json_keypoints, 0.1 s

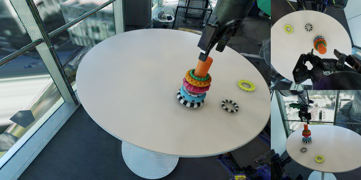R 504 118 209, -1 1 -100, -16 99 1, 88. Camera 277 501 449, 61 -33 -72, -47 -88 1
{"arm": {"points": [506.1, 116.1, 329.5, 513.1, 64.5, 208.7, 495.7, 170.6, 210.2]}}

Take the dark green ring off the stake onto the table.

{"arm": {"points": [511.3, 119.4, 321.1, 519.8, 65.6, 201.4, 503.3, 171.9, 200.8]}}
